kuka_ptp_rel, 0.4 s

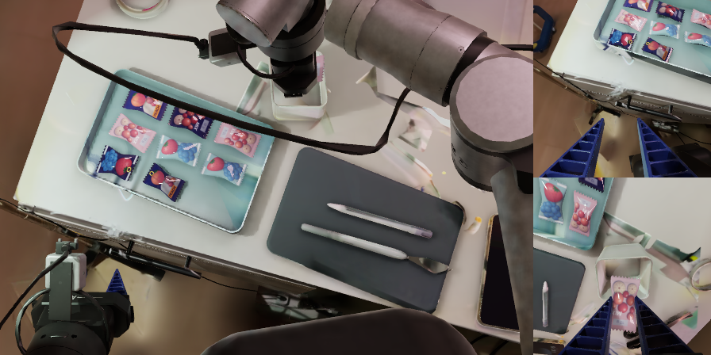R joints -92 -25 85 -49 -90 79 -128, 474 -99 123, 0 -5 -100, 99 -11 0, 29. L joints -7 73 -66 -143 -19 64 5, 240 220 74, 63 -11 -77, -17 -99 0, 43. Camera 163 -2 1009, 18 -3 -98, -16 -99 0

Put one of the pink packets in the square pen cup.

R: PTP_REL {A1 4.32, A2 7.85, A3 0.14, A4 13.02, A5 1.53, A6 -3.68, A7 -6.30}
R: GRIP(27.7)
L: GRIP(41.8)
